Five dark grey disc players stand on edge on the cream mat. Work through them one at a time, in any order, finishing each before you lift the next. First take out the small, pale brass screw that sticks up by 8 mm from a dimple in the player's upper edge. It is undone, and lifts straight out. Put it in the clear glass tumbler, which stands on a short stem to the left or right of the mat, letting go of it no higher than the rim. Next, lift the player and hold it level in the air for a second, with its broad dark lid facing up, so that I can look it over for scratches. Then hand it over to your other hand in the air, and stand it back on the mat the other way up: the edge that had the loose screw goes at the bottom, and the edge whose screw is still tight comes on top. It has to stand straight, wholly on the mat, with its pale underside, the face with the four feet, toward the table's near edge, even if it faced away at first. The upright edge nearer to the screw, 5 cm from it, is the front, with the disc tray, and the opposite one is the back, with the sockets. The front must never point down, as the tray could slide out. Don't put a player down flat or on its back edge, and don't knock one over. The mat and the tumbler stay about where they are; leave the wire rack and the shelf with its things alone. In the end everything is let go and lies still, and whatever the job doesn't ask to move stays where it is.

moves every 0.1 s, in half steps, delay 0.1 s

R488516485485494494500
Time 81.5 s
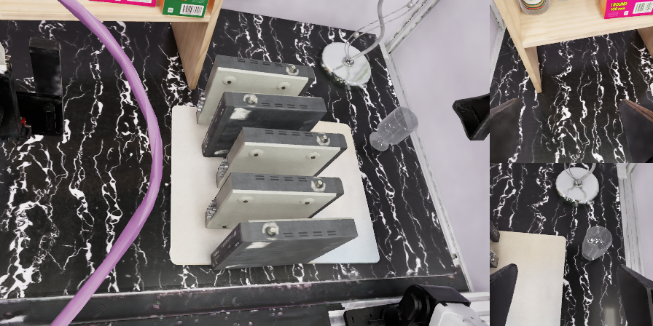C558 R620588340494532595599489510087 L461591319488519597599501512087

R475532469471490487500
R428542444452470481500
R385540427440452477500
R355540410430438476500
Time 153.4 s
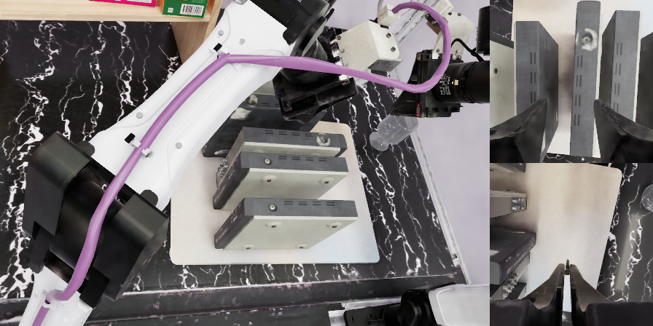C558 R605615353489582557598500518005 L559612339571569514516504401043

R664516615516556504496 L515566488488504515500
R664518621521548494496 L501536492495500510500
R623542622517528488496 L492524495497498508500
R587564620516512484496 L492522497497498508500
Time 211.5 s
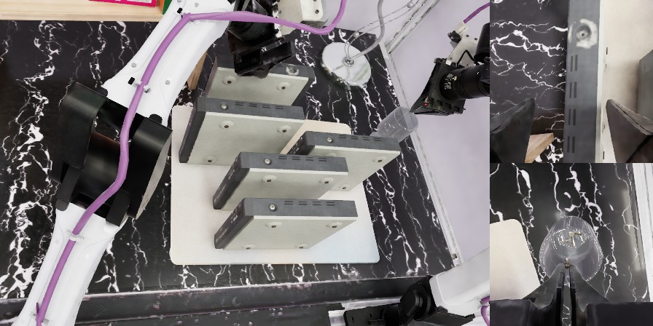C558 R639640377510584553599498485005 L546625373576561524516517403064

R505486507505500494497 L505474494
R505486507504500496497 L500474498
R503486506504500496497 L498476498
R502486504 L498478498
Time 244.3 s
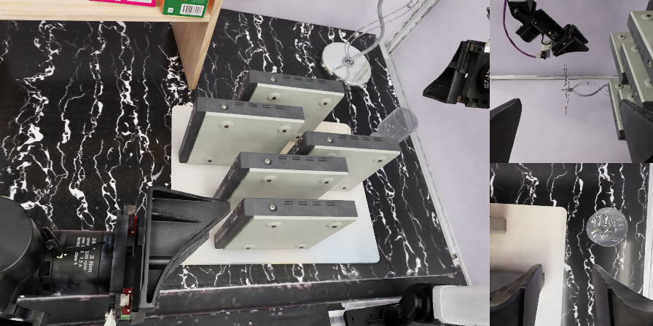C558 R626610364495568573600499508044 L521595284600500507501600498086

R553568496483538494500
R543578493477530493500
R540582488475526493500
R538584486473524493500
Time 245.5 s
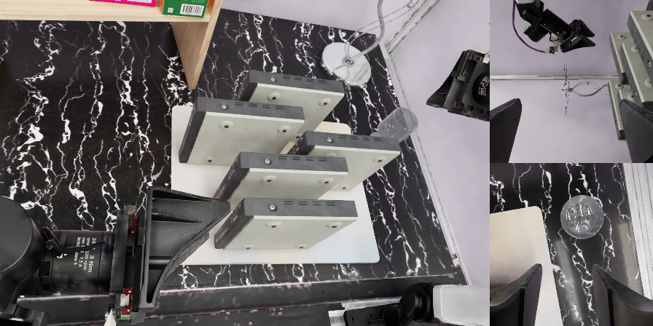C558 R633618364510572569599497488044 L521595284600500507501600498086

hold
R498496500
R496496500
R496496500
R496496500
R496496500
R496494500
R496494500
R498494500
R498496500
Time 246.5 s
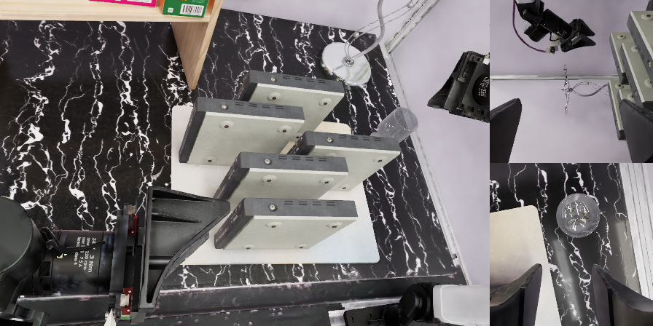C558 R634618364511572568599496487044 L521595284600500507501600498086

hold
hold
hold
hold
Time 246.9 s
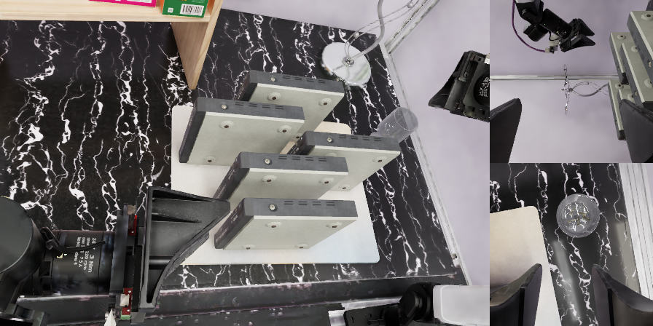C558 R634618364512572569599496487044 L521595284600500507501600498086

hold
hold
hold
hold
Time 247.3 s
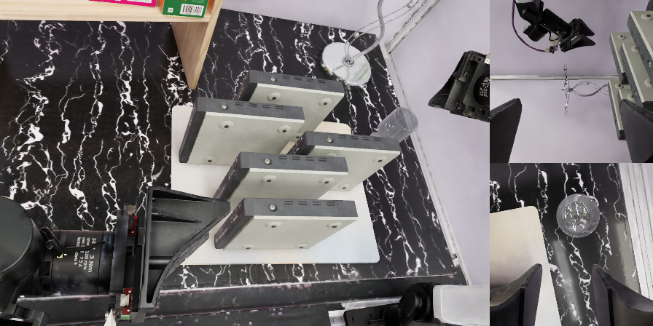C558 R634618364512572569599496487044 L521595284600500507501600498086

hold
hold
hold
hold
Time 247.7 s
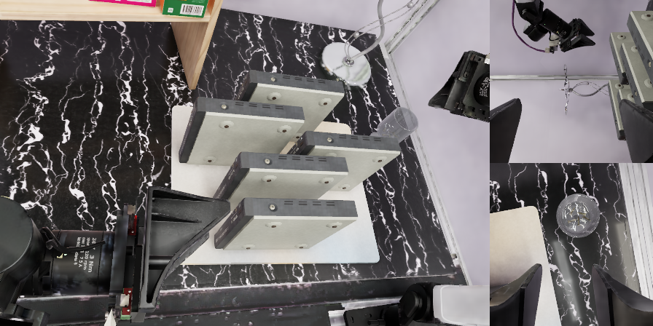C558 R634618364512572569599496487044 L521595284600500507501600498086

hold
hold
hold
hold
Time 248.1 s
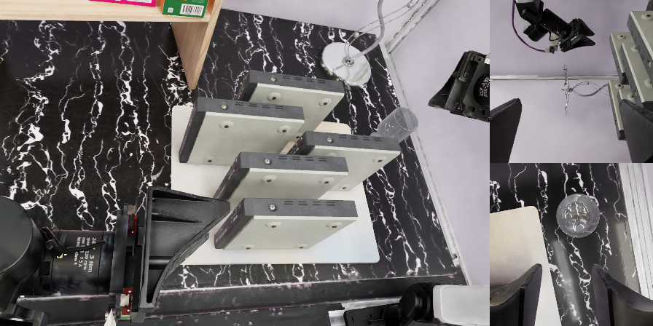C558 R634618364512572569599496487044 L521595284600500507501600498086

done
